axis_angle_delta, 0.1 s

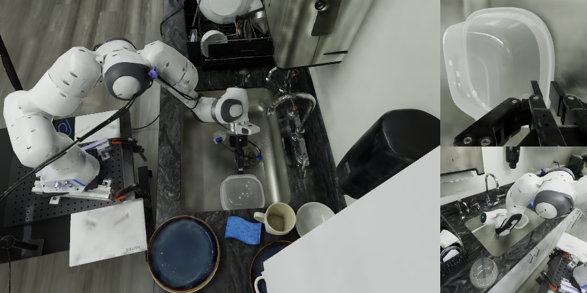R 620 -112 -121, -10 -76 -64, 8 64 -77, 17. Camera 464 -521 974, 8 44 -89, 98 -20 -1

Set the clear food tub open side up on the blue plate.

position: -0.1 -0.2 1.7; rotation: -0.67 0.42 -0.61 0.5; gripper: 1.8
